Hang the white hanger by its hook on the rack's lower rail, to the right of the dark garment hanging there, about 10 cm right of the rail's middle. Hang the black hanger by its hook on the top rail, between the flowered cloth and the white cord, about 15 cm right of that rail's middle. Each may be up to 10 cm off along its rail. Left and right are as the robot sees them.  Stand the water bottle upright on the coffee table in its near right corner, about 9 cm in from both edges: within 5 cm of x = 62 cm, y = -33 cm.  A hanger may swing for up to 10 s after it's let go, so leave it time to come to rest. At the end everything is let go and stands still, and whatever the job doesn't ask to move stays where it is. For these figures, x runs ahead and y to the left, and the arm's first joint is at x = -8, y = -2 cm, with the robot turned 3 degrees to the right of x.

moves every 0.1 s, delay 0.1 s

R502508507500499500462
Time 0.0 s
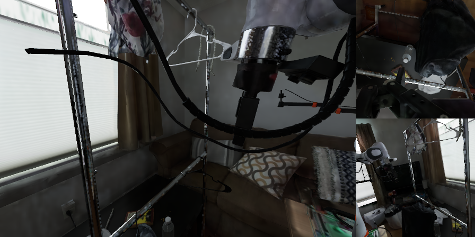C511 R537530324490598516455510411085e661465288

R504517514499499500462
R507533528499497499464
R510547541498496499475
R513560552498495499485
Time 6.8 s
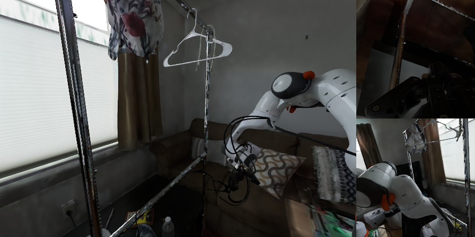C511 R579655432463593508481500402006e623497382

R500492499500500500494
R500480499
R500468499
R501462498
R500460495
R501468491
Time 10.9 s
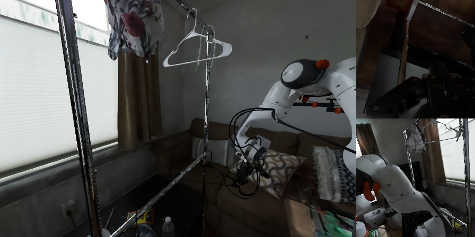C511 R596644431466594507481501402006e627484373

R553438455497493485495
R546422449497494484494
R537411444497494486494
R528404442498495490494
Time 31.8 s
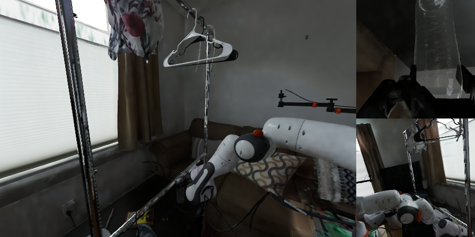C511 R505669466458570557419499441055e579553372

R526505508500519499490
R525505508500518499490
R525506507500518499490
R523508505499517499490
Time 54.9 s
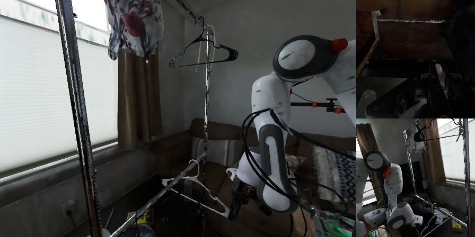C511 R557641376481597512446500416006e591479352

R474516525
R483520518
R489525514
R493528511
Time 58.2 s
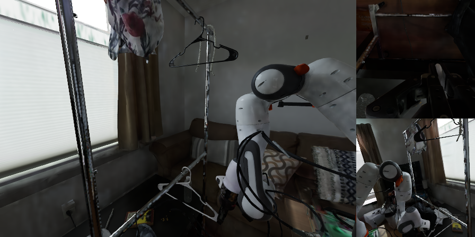C511 R550655382482598513444500417006e582493360

R501499500500500500540
R501499499500500500540
R501499499500500500540
R503494498500500500540
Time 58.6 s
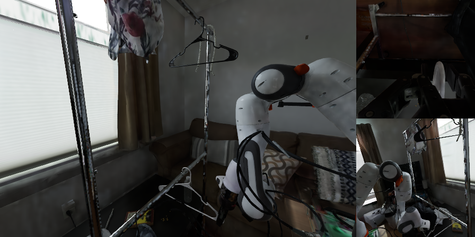C511 R550655382482598513444500417036e582493359

R505490497500500500540
R510476493500500500539
R516462490500500500530
R521450487500500500521
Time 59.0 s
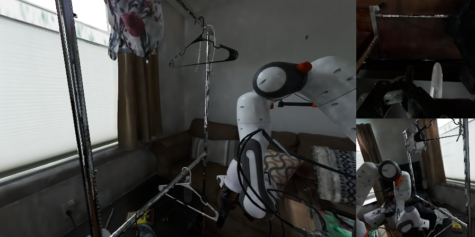C511 R552652381482598513444500417074e584489357

R524442485500500500511
R522448485
R518456485
R510471488
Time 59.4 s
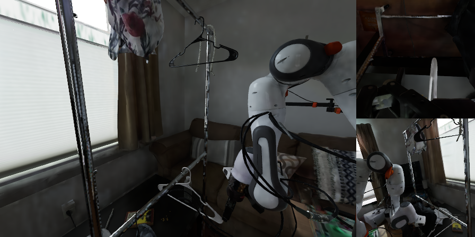C511 R558638378482597514443502418085e591478351

R505483491
R501492494
R499497495
R498499496
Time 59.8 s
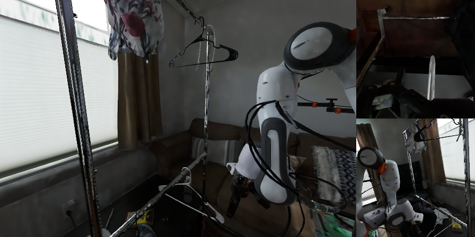C511 R560635377482597514443502418085e595473347

R497499497
R497499499
R497498500
R497499501
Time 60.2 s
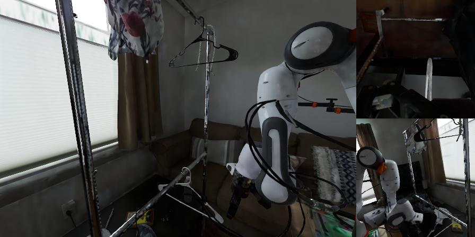C511 R560634376482598513444501417085e596473347

R497499501
R498500500
R498501500
hold
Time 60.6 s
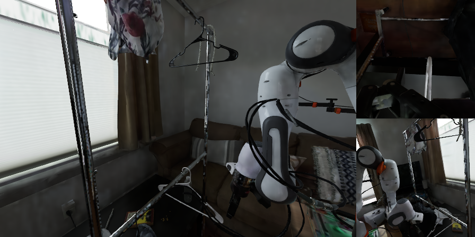C511 R560634376482598513445501417085e596472347

hold
hold
hold
hold
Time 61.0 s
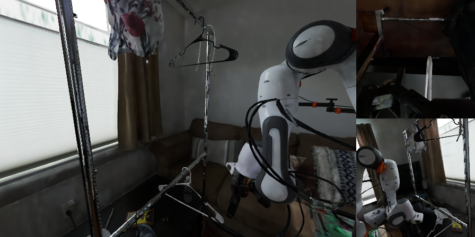C511 R560634376482597513444500417085e596472347

hold
hold
hold
hold
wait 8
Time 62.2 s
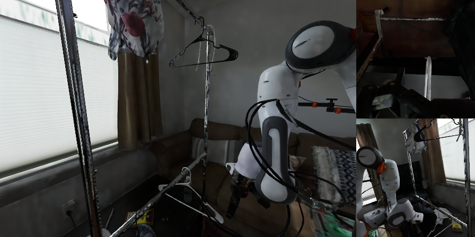C511 R559634376482598513444500417085e596473347

hold
hold
hold
hold
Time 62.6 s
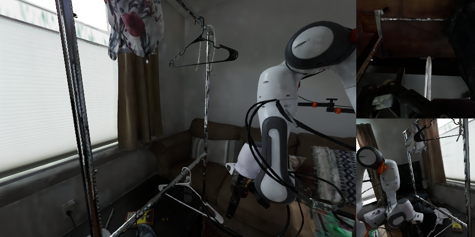C511 R559634376482598513444500417085e596473347

hold
hold
hold
hold
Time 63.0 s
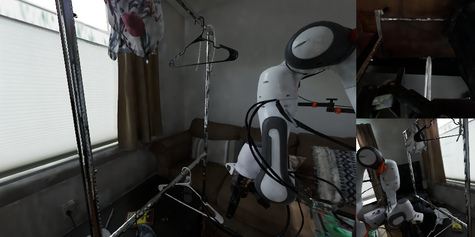C511 R559634376482598513444500417085e596473347

hold
hold
hold
hold
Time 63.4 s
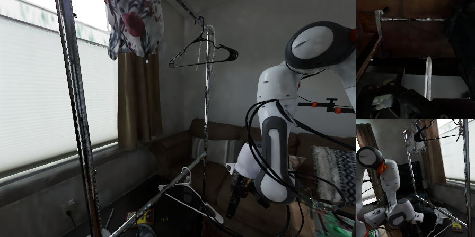C511 R559634376482598513444500417085e596473347

hold
hold
hold
hold
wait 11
done
